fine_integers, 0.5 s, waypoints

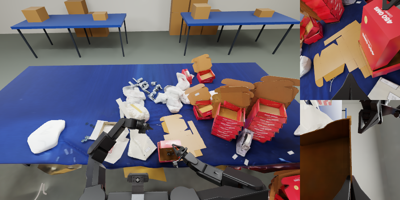R 368 -221 222, 73 68 -1, 2 0 100, 2. L 487 -66 260, 5 -86 -51, -90 18 -40, 0. Camera -82 -64 1146, 70 1 -71, -1 -100 -2
36849,-22076,22246,7739,17467,17310,186,48657,-6624,25968,12866,-19925,11836,0

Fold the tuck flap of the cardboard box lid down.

35369,-22420,17400,3558,14123,17491,0,46557,-11513,23399,15897,-18079,6848,0
